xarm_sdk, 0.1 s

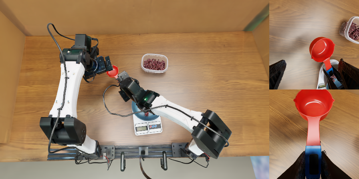R 323 95 143, 58 44 -68, 60 -80 0, 20. L 381 189 215, 26 -26 -93, 19 -93 31, 90. Camera 29 36 903, 34 0 -94, -3 -100 -1
right.set_servo_cartesian([322.6, 94.8, 142.8, 179.9, -46.8, 37.0])
right.set_gripper_position(190)
left.set_servo_cartesian([381.5, 189.4, 215.3, 161.6, -11.0, 15.0])
left.set_gripper_position(841)

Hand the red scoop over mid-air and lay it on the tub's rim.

right.set_servo_cartesian([356.3, 55.6, 151.6, 180.5, -47.0, 26.1])
right.set_gripper_position(126)
left.set_servo_cartesian([329.1, 246.4, 207.2, 173.7, -21.1, 8.9])
left.set_gripper_position(842)
